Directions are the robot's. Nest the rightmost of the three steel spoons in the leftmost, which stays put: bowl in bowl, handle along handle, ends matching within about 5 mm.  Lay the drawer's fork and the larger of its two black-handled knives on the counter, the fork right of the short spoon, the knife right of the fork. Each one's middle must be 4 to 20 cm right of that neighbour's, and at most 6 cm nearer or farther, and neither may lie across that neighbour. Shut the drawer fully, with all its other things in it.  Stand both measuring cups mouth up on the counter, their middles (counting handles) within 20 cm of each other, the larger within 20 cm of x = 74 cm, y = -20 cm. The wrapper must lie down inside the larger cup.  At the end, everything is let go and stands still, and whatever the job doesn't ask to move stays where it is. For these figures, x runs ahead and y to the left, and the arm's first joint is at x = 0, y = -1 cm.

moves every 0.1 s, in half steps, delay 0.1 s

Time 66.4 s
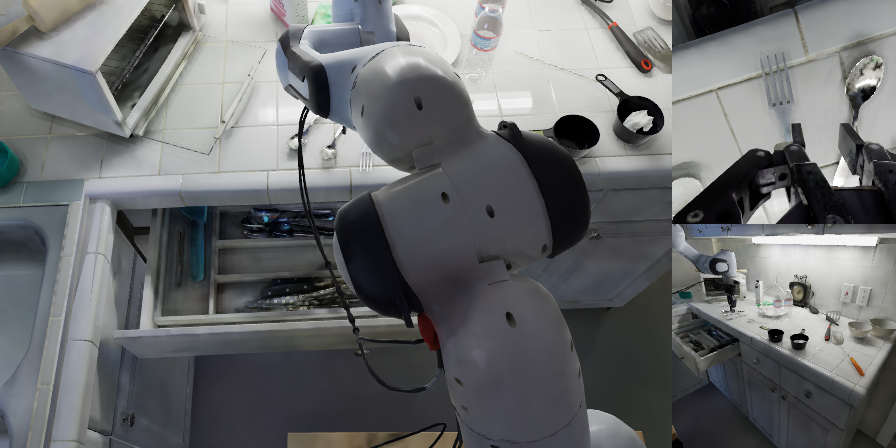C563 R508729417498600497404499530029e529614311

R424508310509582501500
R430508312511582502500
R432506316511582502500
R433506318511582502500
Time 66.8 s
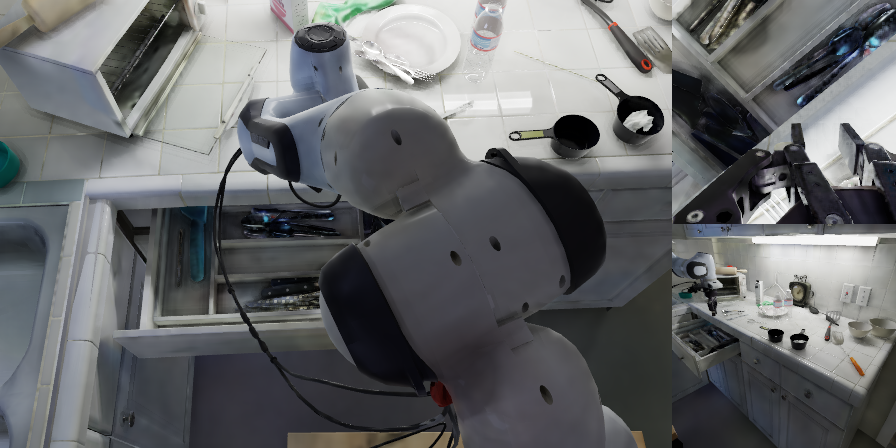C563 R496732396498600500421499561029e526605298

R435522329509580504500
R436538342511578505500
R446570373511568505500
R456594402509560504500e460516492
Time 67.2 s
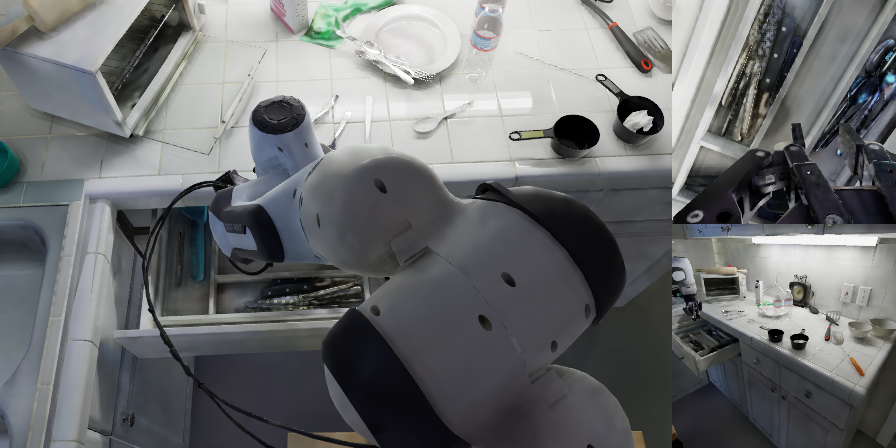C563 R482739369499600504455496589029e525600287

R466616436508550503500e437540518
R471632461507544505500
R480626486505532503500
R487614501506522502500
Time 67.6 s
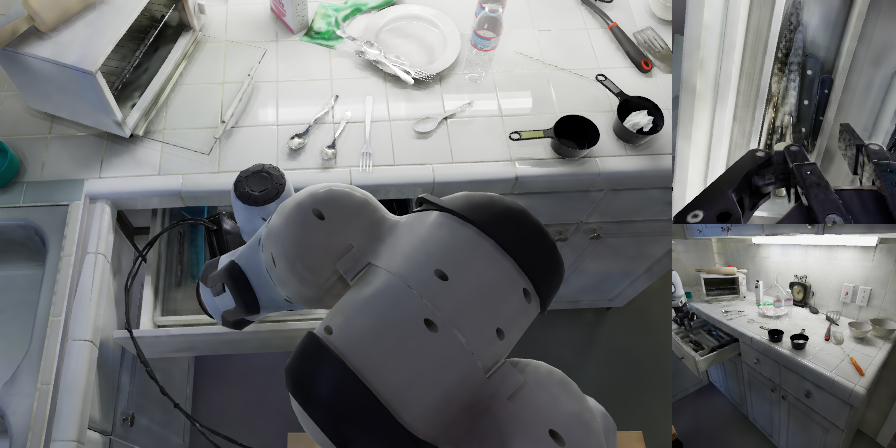C563 R477755357499600506476494597029e518604288

R489586512506514502500
R486564517505510503500
R484536516504508505500
R485514514504506505500
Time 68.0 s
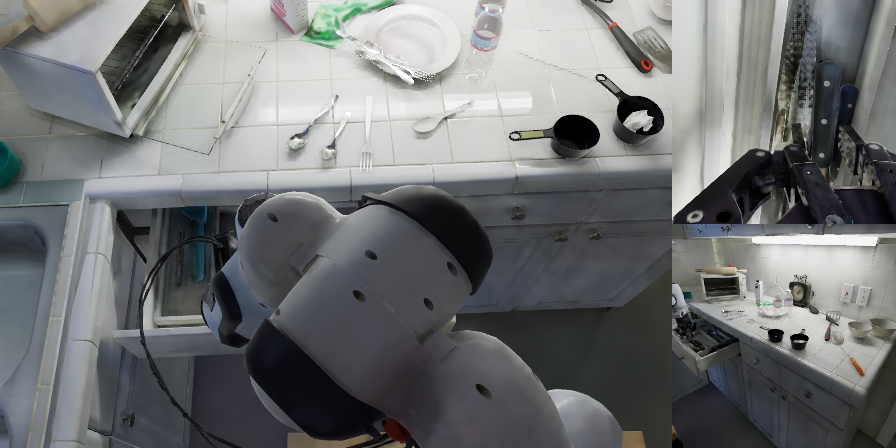C563 R477770356501600506482494598029e509613294

R485500511504504505500
R487492508505504503500
R487492505505504503500
R489492502505504503500
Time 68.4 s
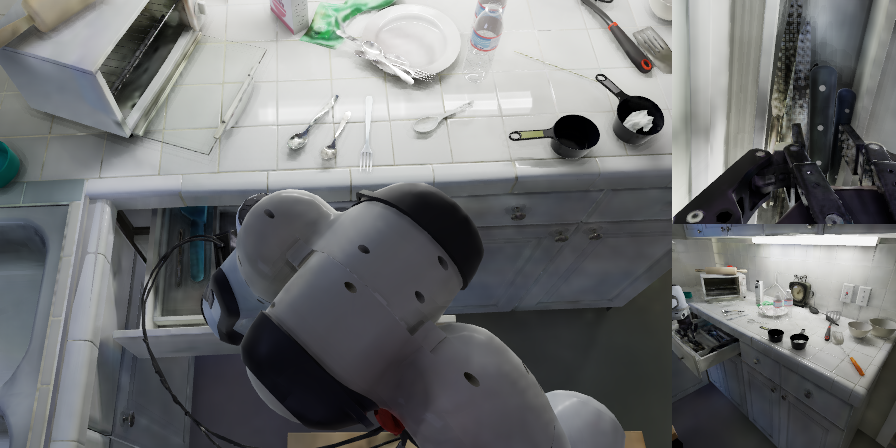C563 R476771358501600506483494598029e508615295

R492494502505504503500
R494494498
R498496496
R501498496
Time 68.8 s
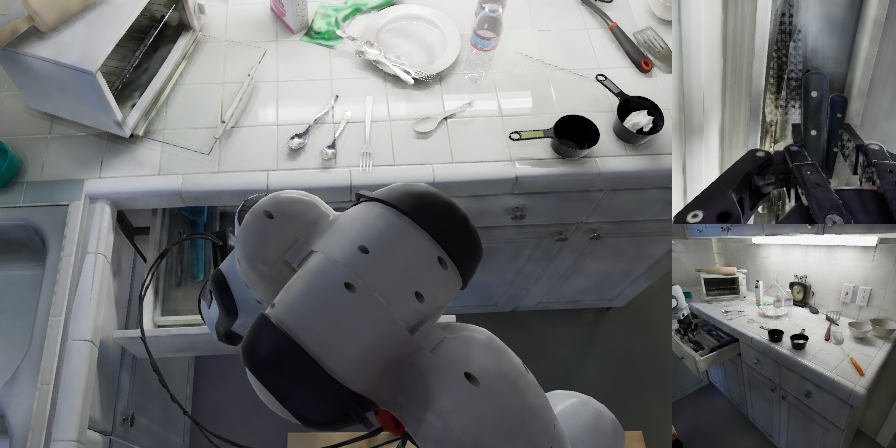C563 R475771359499600508484492598029e508615295

R503498495
R503498495
R505498496
R504496498
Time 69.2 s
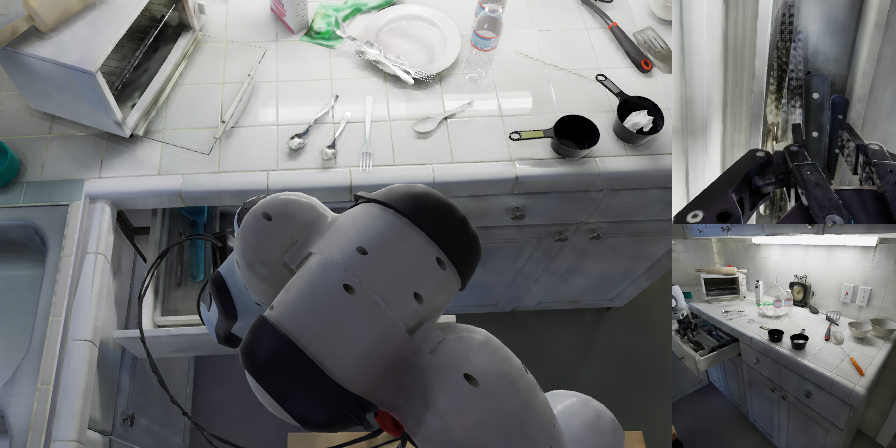C563 R475771358499600509484491598029e508615295

R503496499
R502496501
R502496501
R502496501
R487500498500498500500
R472506495500496500500
R457512495500494500500
R447518495
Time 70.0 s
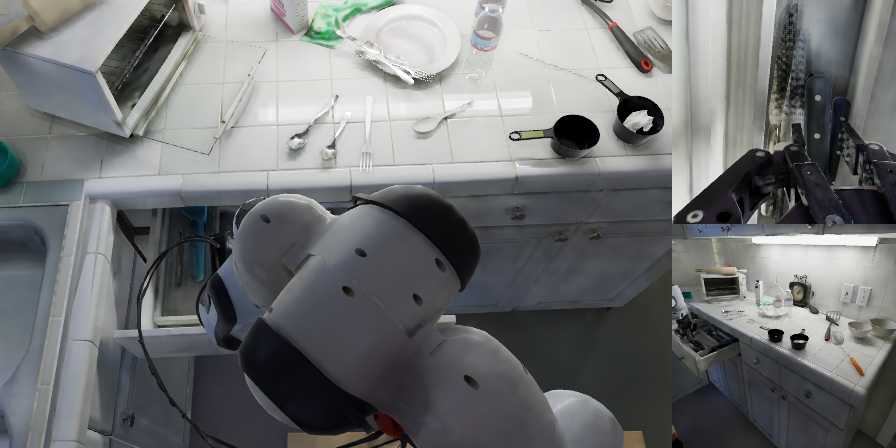C563 R474771357499600509484491598029e508614295

R450526499498496499500
R454536503
R469546506
R480550508
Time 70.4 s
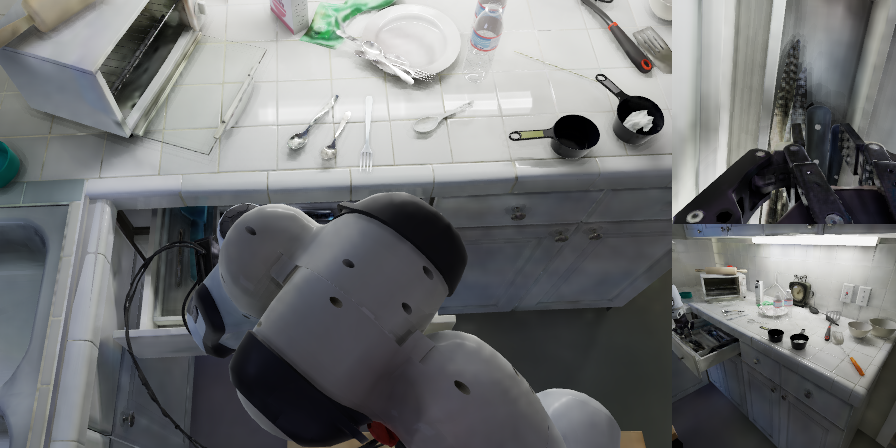C563 R467771356498599510482490598029e506616293

R487550508
R489548509
R489546509
R490544510
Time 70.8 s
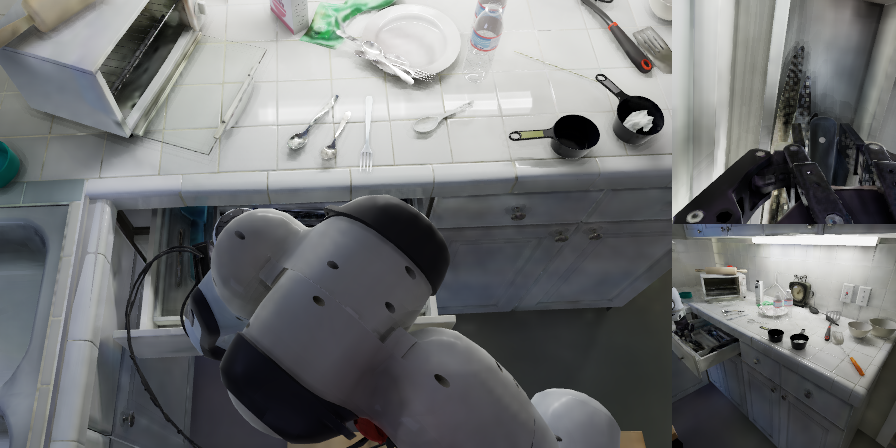C563 R467775356499600509481491598029e503619294

R489536512
R489530512
R489524512
R490522510
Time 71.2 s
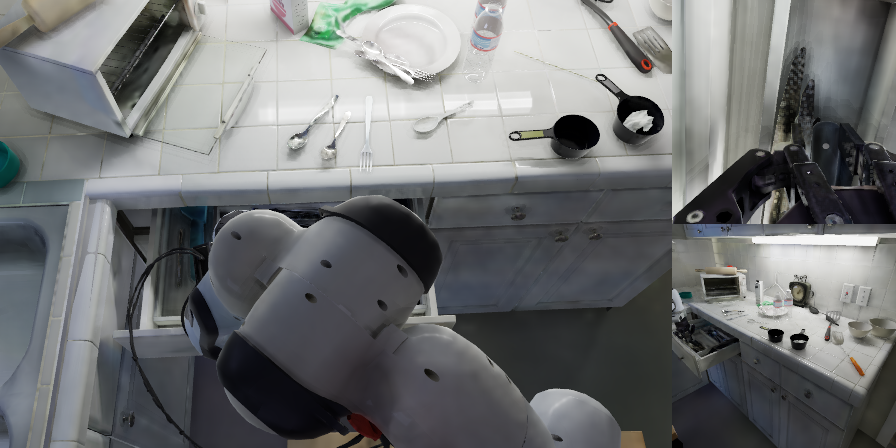C563 R467777356500600509481491598029e502621295

R492522509
R493520507
R495516504
R497512501
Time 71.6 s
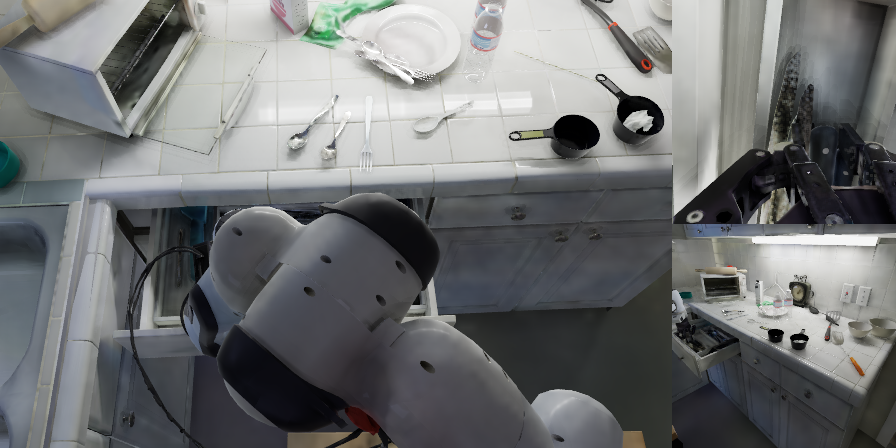C563 R466779357499600508482492598029e502622297

R498506499
R501504498
R502502497
R502502497
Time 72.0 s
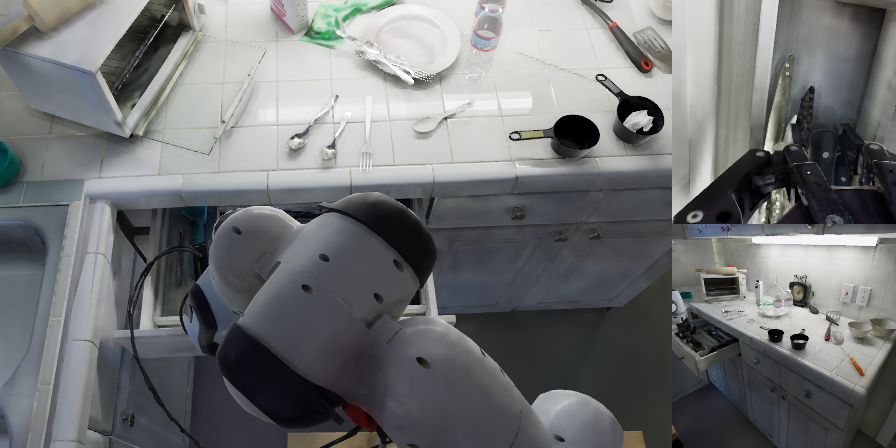C563 R465780358499600508482491598029e501623297

R502502497
R502502497
R502502497
R502502497
R502502497
R502502497
R504502498500498500471
R504502498500498500471
R503504495498498499474
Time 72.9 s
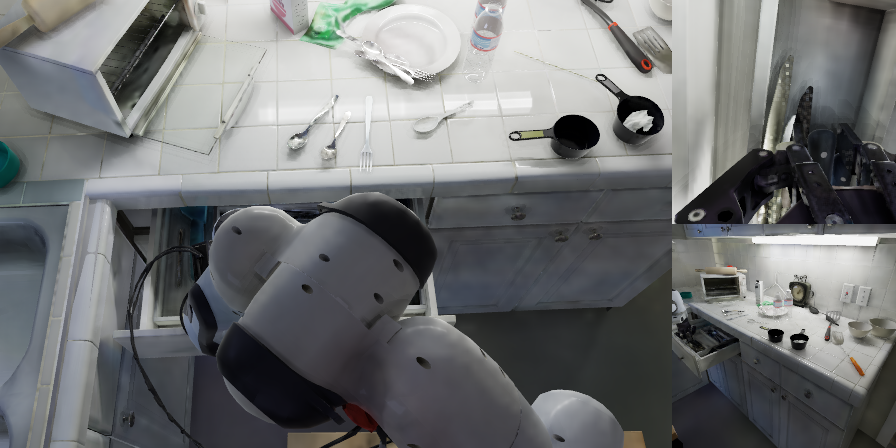C563 R465780358499600509481491598024e501623297

R503504495498500499478
R503504495498500499478
R503504495498500499478
R503504495
R503504495
R505502496
R505502496
R503502495
R505502496
R505502496
R505502496
R505502496
R503502495
R505502496
R505502496
R505502496
R505502496
R505502496
R505502496
R505502496
R497488493
R490474493
R480444491
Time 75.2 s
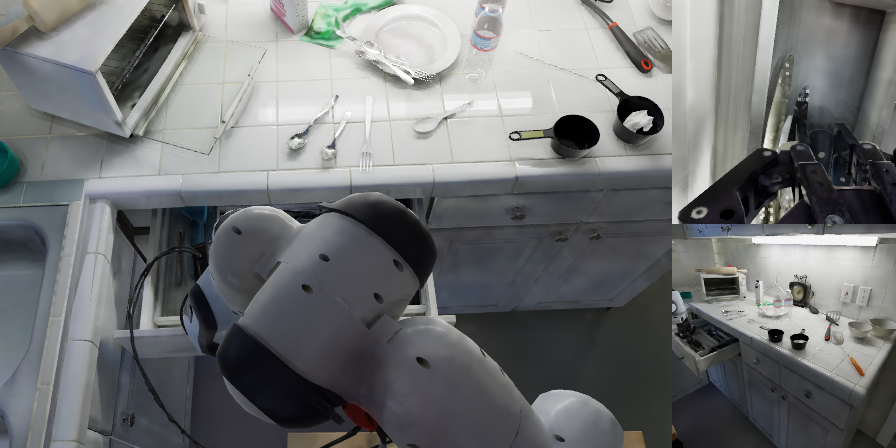C563 R465780358499600509481491598022e501623297

R469414489
R472368491498498499490
R481328496499496497490
R500298500501492496490
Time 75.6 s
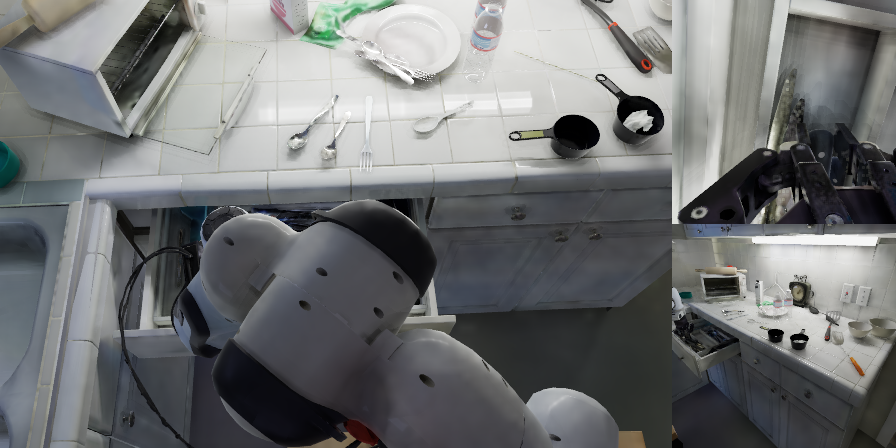C563 R461774357499600508478492597022e502619293

R518280498502492494490
R538278494500488493490
R549282492497486493490
R579306508497472493490
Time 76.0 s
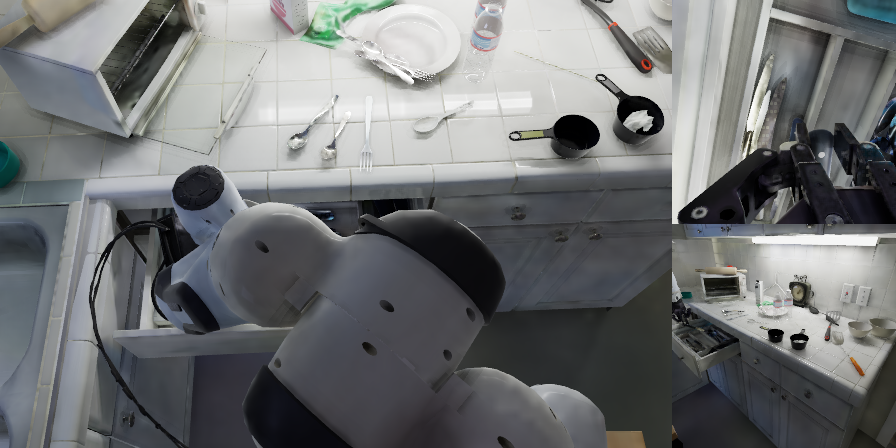C563 R461747360503599510469491595022e512606284

R604330528496460495490
R635380551495444497490
R654422569495434497490
R665456581495428497490
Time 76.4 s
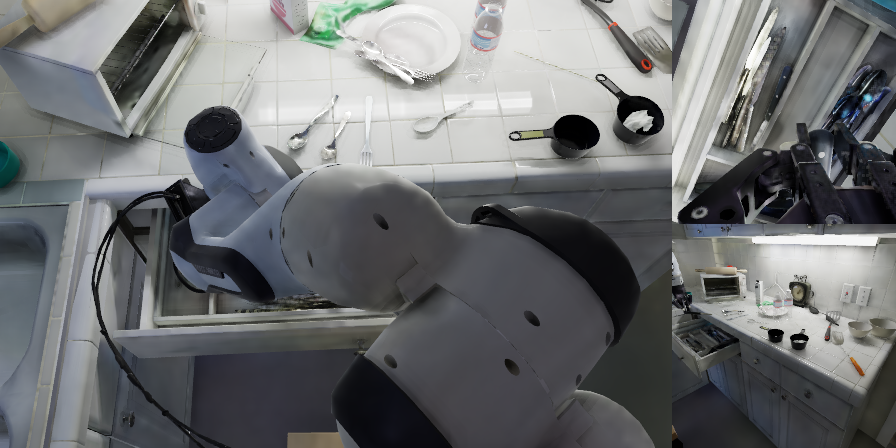C563 R473727366503600509448494585022e528596281

R666474587495426497490
R659480587494424498490
R649480587493424500490
R642482593493424500490
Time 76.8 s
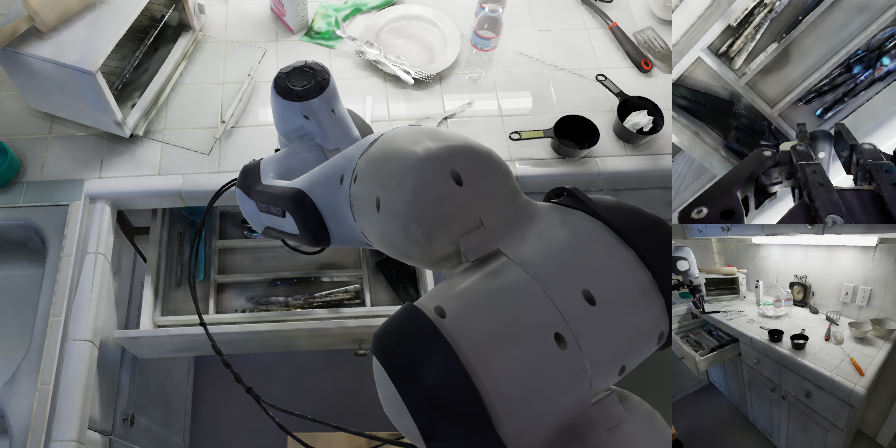C563 R498725380502600508420497560022e535595285

R641484599494424498490
R634492602492426497490
R630498601492430497490
R591524577491450499490e494536569
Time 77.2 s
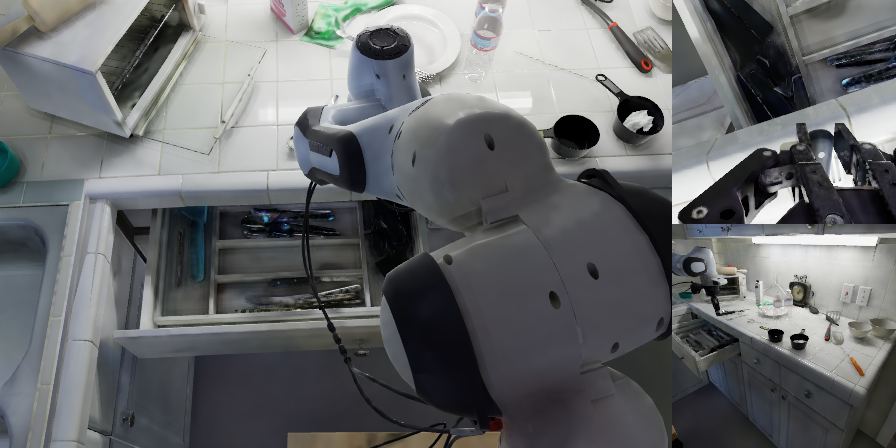C563 R518725392501600505404499528022e538597290

R553546553491468499490
R518546530493484500490
R499536519494492501490
R495518518
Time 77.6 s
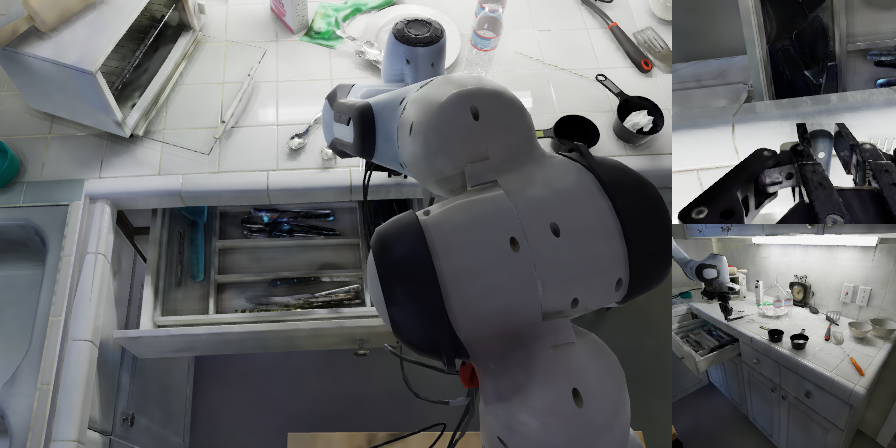C563 R530734399501600500400501506022e536603300

R498504521
R501498516
R507498512
R505498511
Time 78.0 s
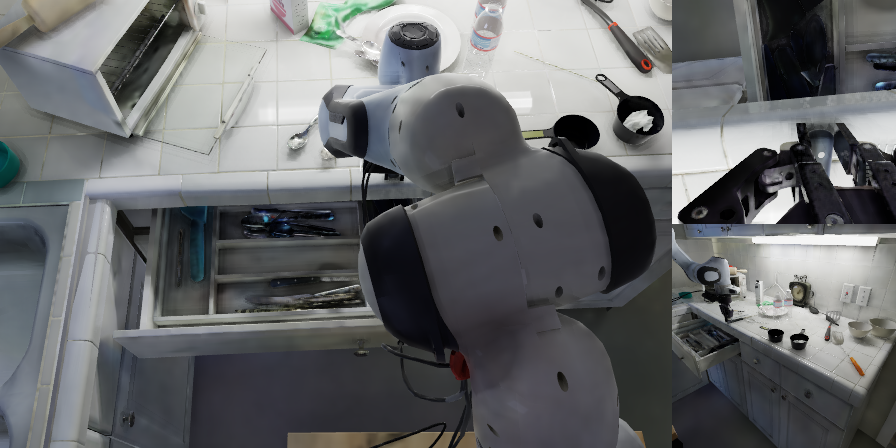C563 R529736400500600500400500505022e534604302

R505498511
R505498511
R505498511
R506498509501502498514
R506498509501502498511
R505498506501502498511
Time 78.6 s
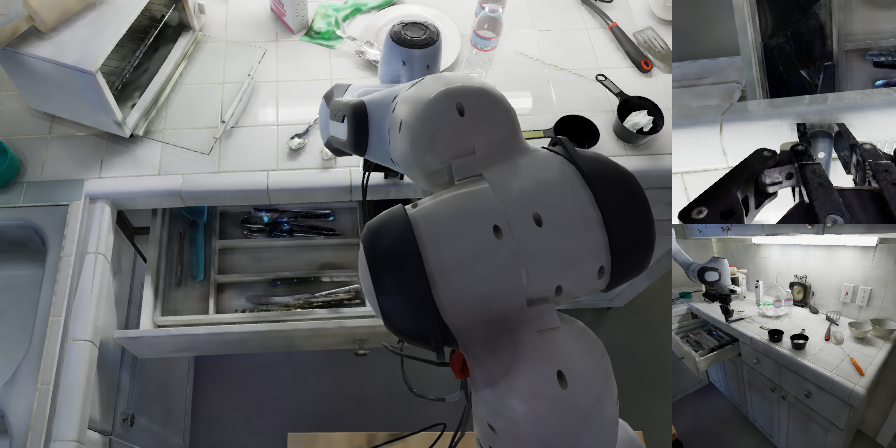C563 R529736401500600500400500505025e534605303

R504494508
R503488509
R502484508
R501486503
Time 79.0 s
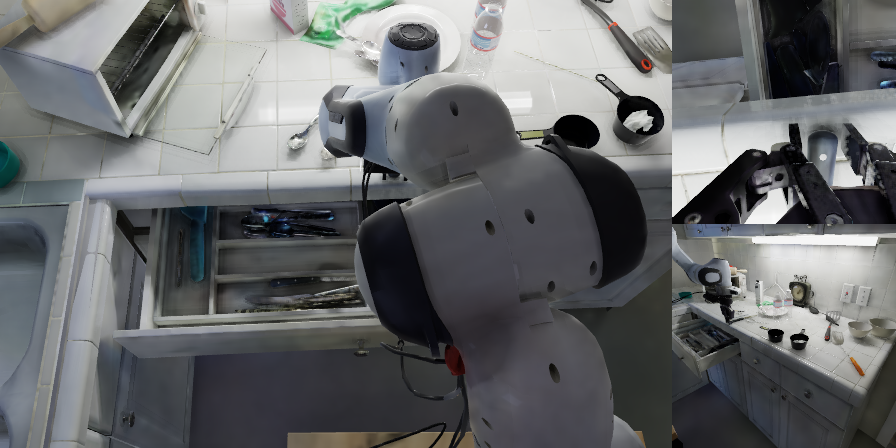C563 R529738402501600499400501505033e534606304

R501490498
R501492496
R499492494
R500494493
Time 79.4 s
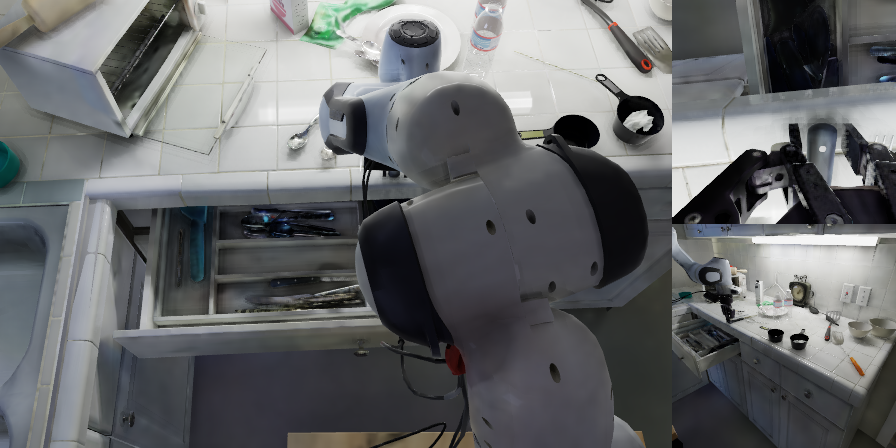C563 R529737403501600500400501505033e534606304

R500494493
R501498491
R503500492
R503502492
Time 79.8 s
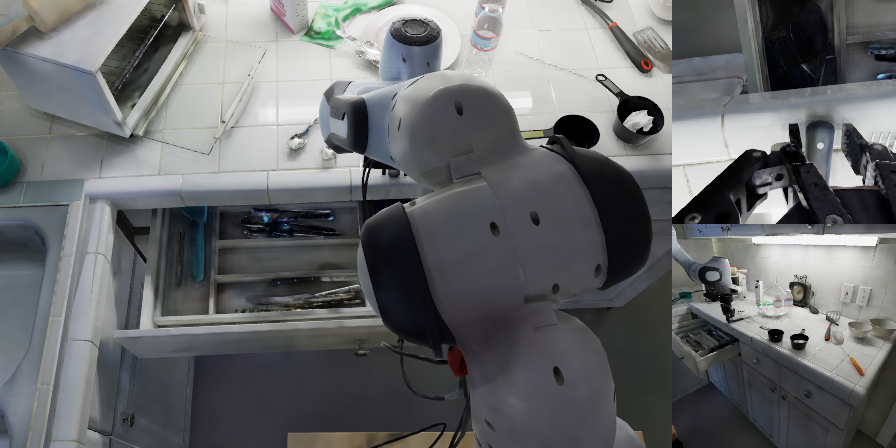C563 R529736403500600501400500506033e534605303

R501500496
R501500498
hold
hold
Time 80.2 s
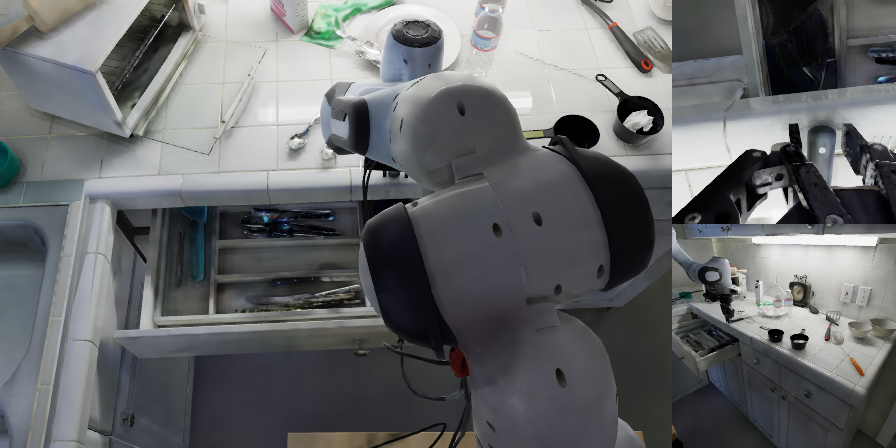C563 R529736402500600500400500506033e535605303

R500472500
R500446500
R474432467
R450428432502498501500
R419456389503496502493
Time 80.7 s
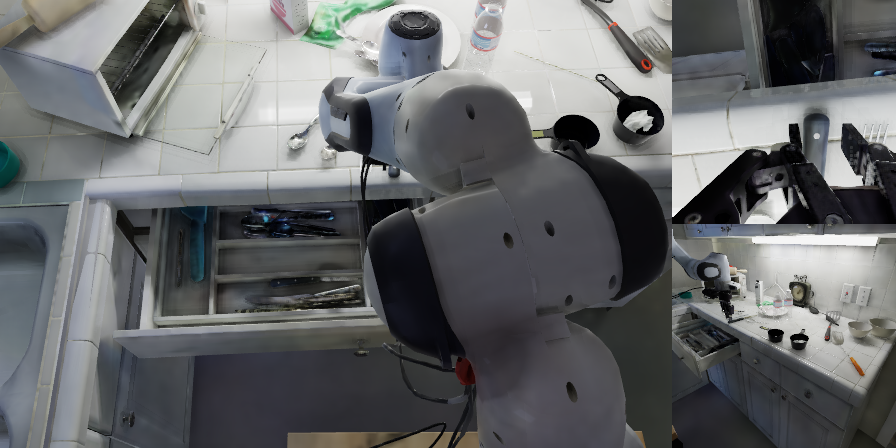C563 R528730402501600502400501506033e536602299

R400484359504494501493
R394506347508494503491
R395516346511496502500
R395518348511496502492
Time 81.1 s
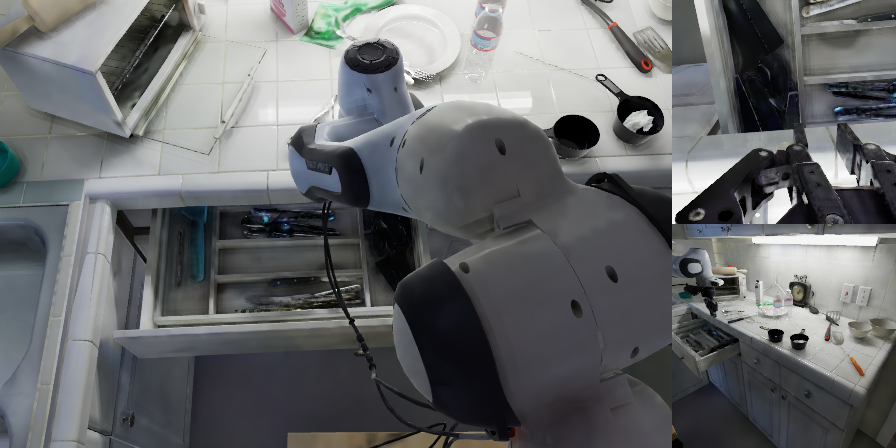C563 R513727383502600504400502503023e540595287

R396516351512496503500
R395512356512496503493
R395512360511496505500
R395512363511496505491
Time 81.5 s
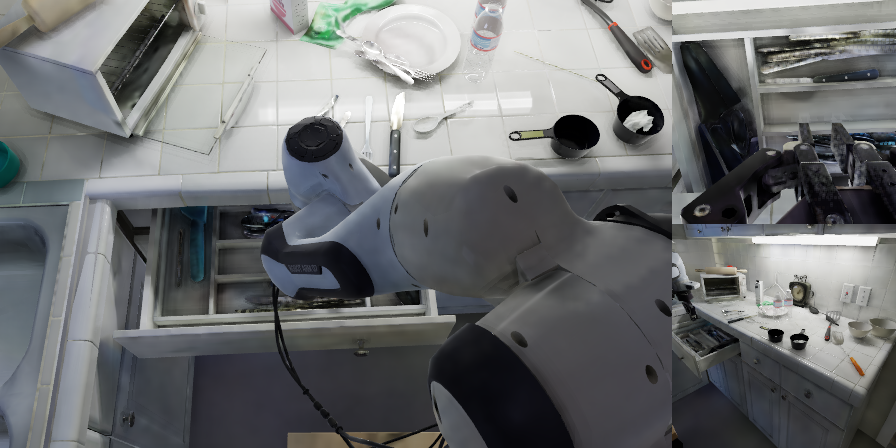C563 R496731360502600509400502501015e544592279

R396512366512496503500
R396514368511498502493
R396514368511498502500
R396526376511498502493
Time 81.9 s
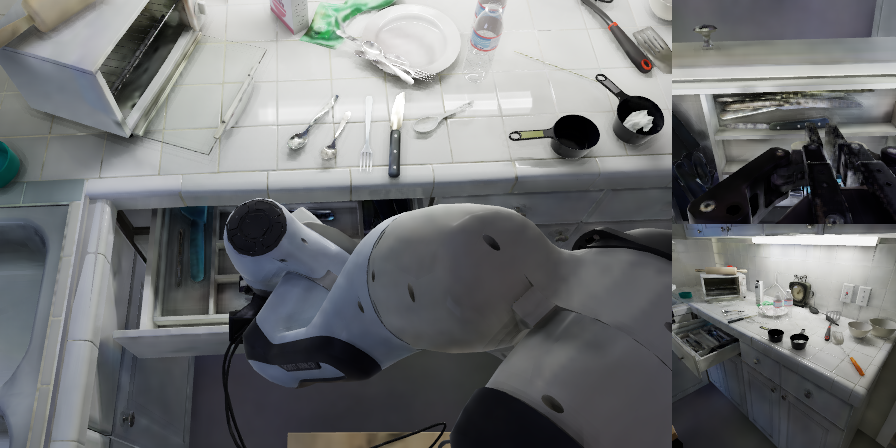C563 R479734338501599515400501498007e544591273

R396536383511498502500
R415578422509498501495
R432618461
R458648508
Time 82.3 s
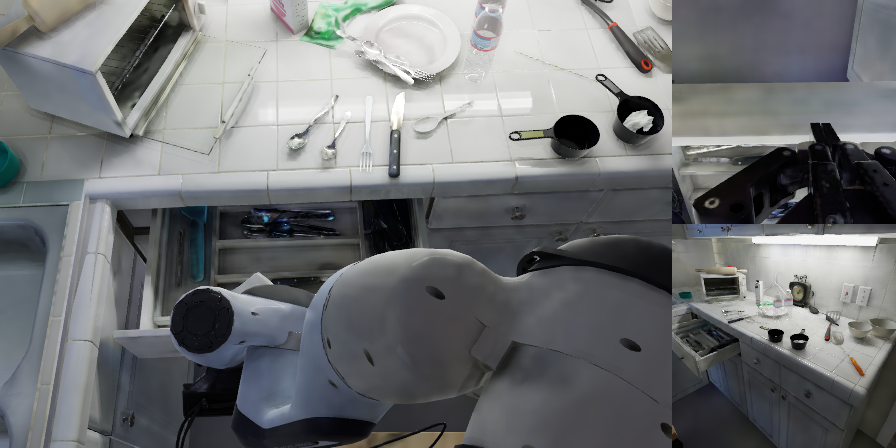C563 R465738318498598520400499496000e538592272

R472662541e332588579
R478634565e363584576
R480604576
R478566575
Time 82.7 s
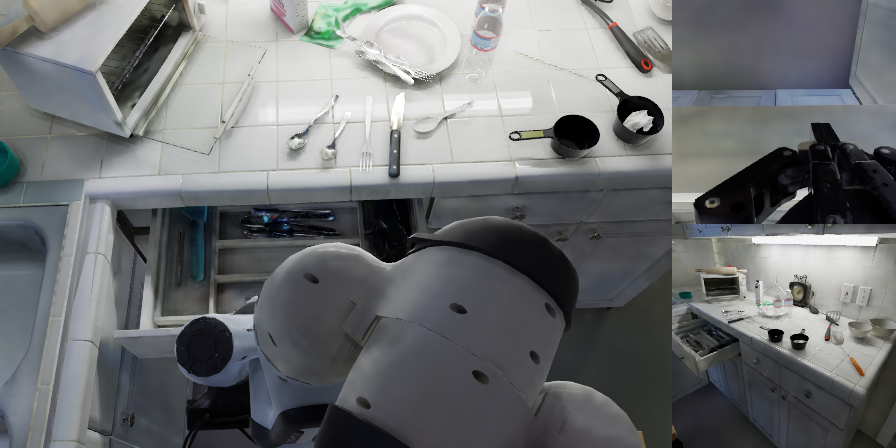C563 R464756319499598520400500496000e521599278

R476538566
R479522559
R482516555503496499500
R485516567510496500500
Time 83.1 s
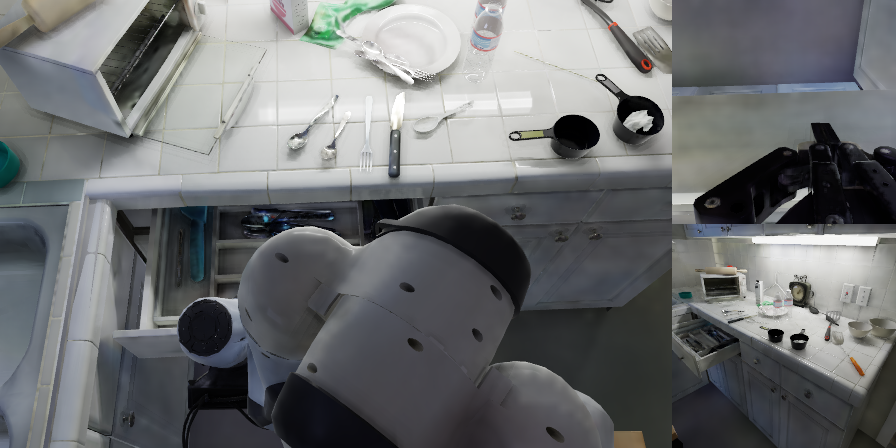C563 R462761327499598521400500498000e515604283

R488518581518496498500
R486518605526498498500
R485518628530500499500
R484518651534500499500
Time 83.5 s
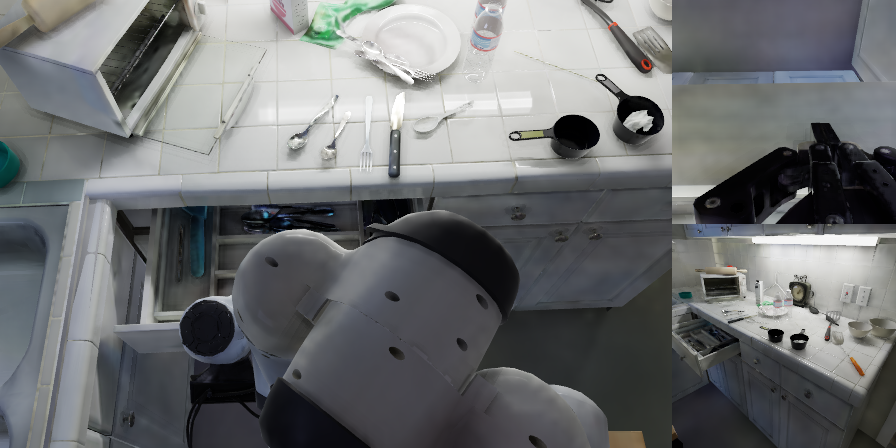C563 R462761332498596527400499496000e512605282

R485518667537500499500
R484520678540500498500
R485520681544500496500
R484520683544500496500
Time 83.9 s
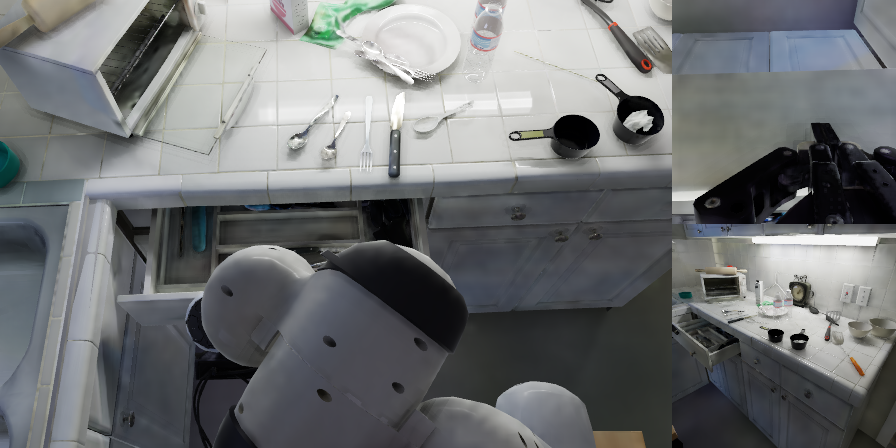C563 R461762347496592539400497497000e502612278

R485520681545498494500
R486520680546498493500
R486520680546496493500
R487518671543496493500
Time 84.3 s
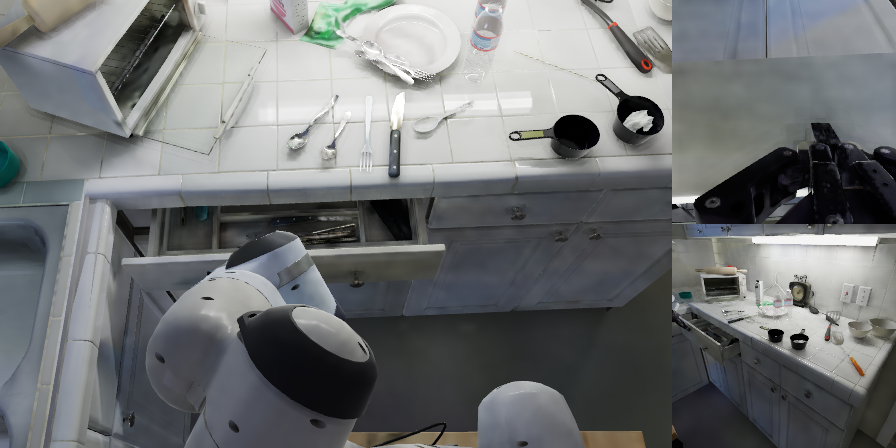C563 R460762366496584554400497498000e488626270

R487518661539496493500
R489518640532496493500
R490518621526496494500
R489516597518496495500
